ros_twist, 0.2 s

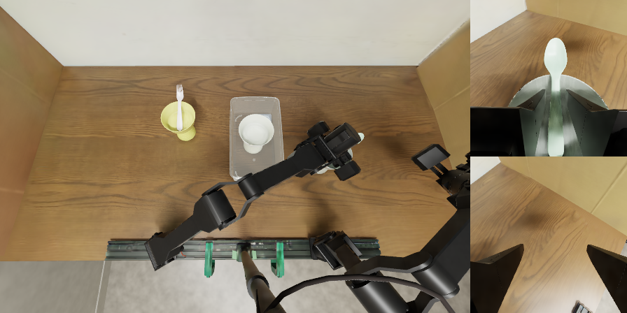R 189 -518 245, 35 -50 -79, -82 -58 1, 84. L 312 -316 136, 36 -69 -63, -88 -47 1, 26. Camera 62 31 788, 32 -1 -95, 0 -100 0

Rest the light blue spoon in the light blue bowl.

right_twist: {linear: {x: 0.000, y: 0.000, z: 0.000}, angular: {x: 0.00, y: 0.00, z: 0.00}}
right_gripper: {position: 0.086}
left_twist: {linear: {x: -0.034, y: 0.062, z: 0.108}, angular: {x: 0.00, y: 0.00, z: 0.00}}
left_gripper: {position: 0.027}
